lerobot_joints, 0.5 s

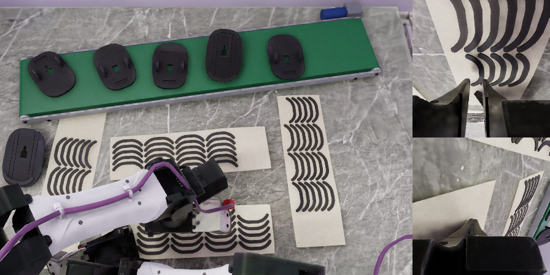R joints 85 127 82 -16 36 -34, 159 151 14, 62 34 -71, 69 18 70, 0. L joints -57 104 66 -54 -2 31, 172 82 30, 1 3 -100, -100 -3 -1, 16. Camera 2 -5 863, 39 -1 -92, 3 -100 2
{"right_j1.pos": 84.6, "right_j2.pos": 126.8, "right_j3.pos": 82.2, "right_j4.pos": -16.0, "right_j5.pos": 35.7, "right_j6.pos": -34.3, "right_grip.pos": 0, "left_j1.pos": -56.9, "left_j2.pos": 104.0, "left_j3.pos": 66.2, "left_j4.pos": -53.6, "left_j5.pos": -1.7, "left_j6.pos": 30.9, "left_grip.pos": 18}

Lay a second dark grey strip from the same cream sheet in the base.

{"right_j1.pos": 84.2, "right_j2.pos": 127.5, "right_j3.pos": 82.3, "right_j4.pos": -17.1, "right_j5.pos": 34.5, "right_j6.pos": -33.4, "right_grip.pos": 0, "left_j1.pos": -57.3, "left_j2.pos": 103.7, "left_j3.pos": 64.7, "left_j4.pos": -51.0, "left_j5.pos": -0.5, "left_j6.pos": 29.4, "left_grip.pos": 18}
